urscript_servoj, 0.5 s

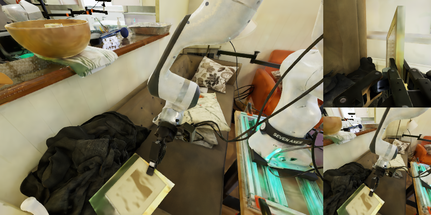R joints 25 24 -11 -140 99 114 -69, 406 307 375, 1 91 -41, 4 41 91, 12. Camera 310 481 802, 28 -73 -63, -93 -37 2
servoj([0.4424, 0.4171, -0.1933, -2.4441, 1.7330, 1.9832, -1.2110])
rq_move(220)

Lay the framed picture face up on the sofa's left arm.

servoj([0.4026, 0.5634, -0.1404, -2.4820, 1.7926, 1.7993, -1.4422])
rq_move(255)
